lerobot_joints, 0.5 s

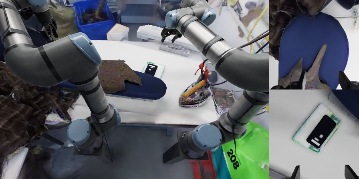R joints -69 -101 -88 -76 106 -177, 573 -150 285, -2 28 -96, -31 91 27, 76. L joints -54 -100 -78 -99 95 -55, 498 524 340, -14 0 -99, 99 0 -14, 59. Camera -187 40 953, 51 1 -86, 3 -100 1
{"right_j1.pos": -68.8, "right_j2.pos": -101.2, "right_j3.pos": -88.1, "right_j4.pos": -75.8, "right_j5.pos": 105.5, "right_j6.pos": -176.8, "right_grip.pos": 87, "left_j1.pos": -54.4, "left_j2.pos": -99.7, "left_j3.pos": -77.6, "left_j4.pos": -99.3, "left_j5.pos": 94.7, "left_j6.pos": -55.3, "left_grip.pos": 68}

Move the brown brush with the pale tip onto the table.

{"right_j1.pos": -46.5, "right_j2.pos": -77.6, "right_j3.pos": -101.3, "right_j4.pos": -89.9, "right_j5.pos": 90.7, "right_j6.pos": -130.5, "right_grip.pos": 87, "left_j1.pos": -54.4, "left_j2.pos": -99.7, "left_j3.pos": -77.6, "left_j4.pos": -99.3, "left_j5.pos": 94.7, "left_j6.pos": -55.3, "left_grip.pos": 68}
